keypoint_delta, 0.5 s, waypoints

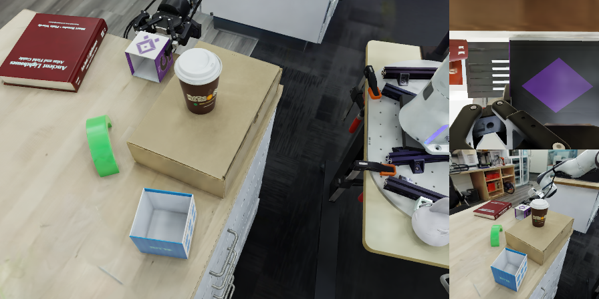R -183 589 673, -35 14 -93, 94 0 -35, 81. Camera 647, 0 84 54, 100 0 0

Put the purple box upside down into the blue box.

R501499500494501502507501497
